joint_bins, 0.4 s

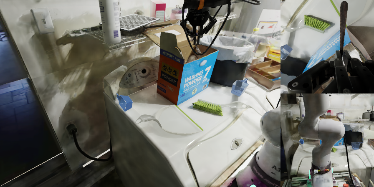R joints -21 -27 17 -121 -2 96 38, 416 -38 348, -2 -15 -99, 67 73 -12, 7. Camera 9 529 559, 66 -47 -58, -58 -81 0

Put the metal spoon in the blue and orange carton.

120 145 123 136 121 134 134 0
